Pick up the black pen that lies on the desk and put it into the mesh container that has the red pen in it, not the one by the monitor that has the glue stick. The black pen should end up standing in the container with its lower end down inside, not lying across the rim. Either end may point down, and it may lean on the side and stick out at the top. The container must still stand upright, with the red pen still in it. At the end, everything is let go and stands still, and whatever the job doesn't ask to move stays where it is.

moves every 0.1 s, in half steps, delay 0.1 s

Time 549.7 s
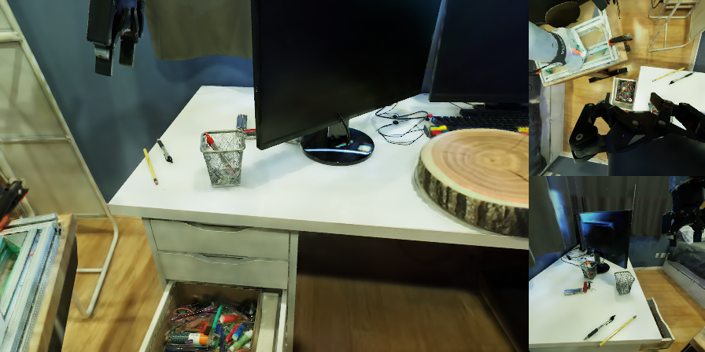C535 R442547385475596484500516599088e388438310

R496542589507528503500
R496532569505522504500
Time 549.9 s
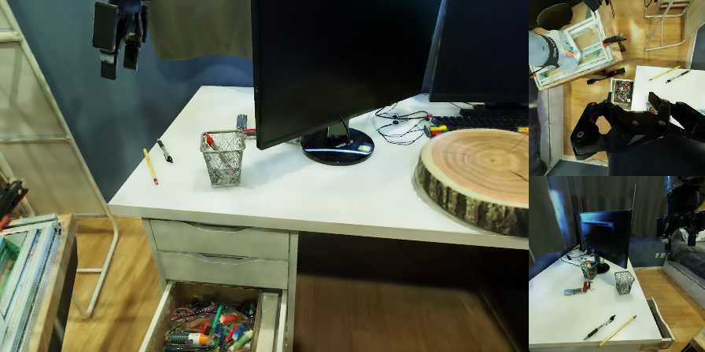C535 R442550390474596487505515599082e391438312

R495534570505522504500
R496536576505526504500
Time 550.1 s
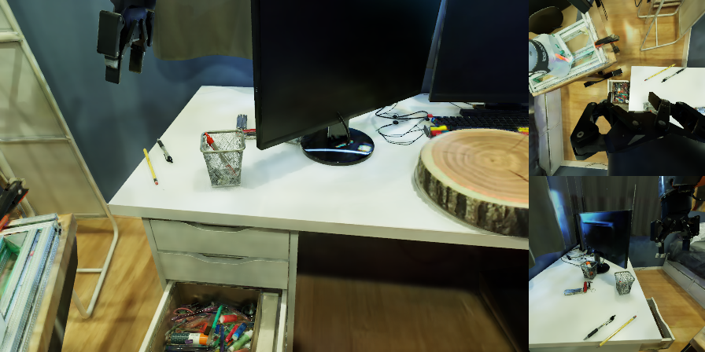C535 R441553395473596489509514599082e395438314

R494544587506530505500
R495534567505522504500
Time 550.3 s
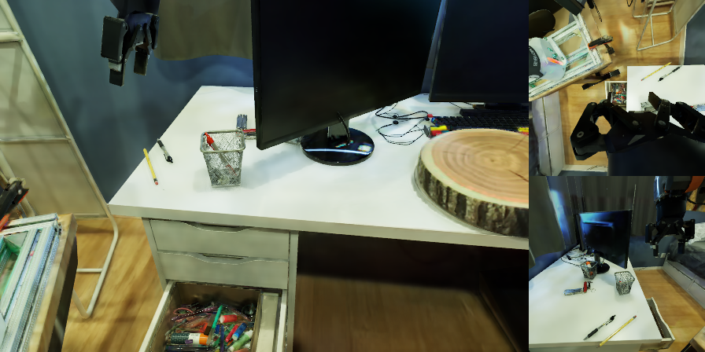C535 R441555399473596491515513598082e399438316

R495538570506524505500
R497540574506528505500
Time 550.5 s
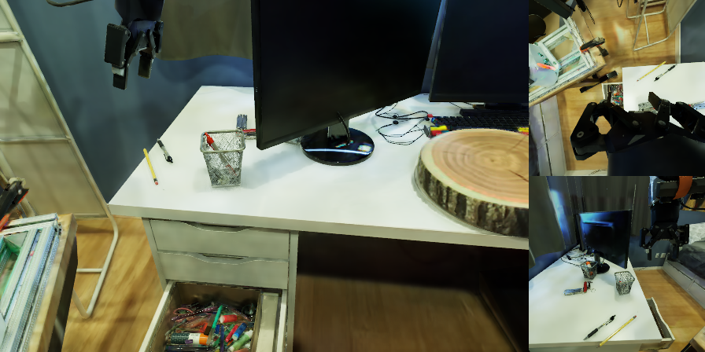C535 R440559404472596494519512597082e403438318

R494546585506532505500
R493536566503524505500
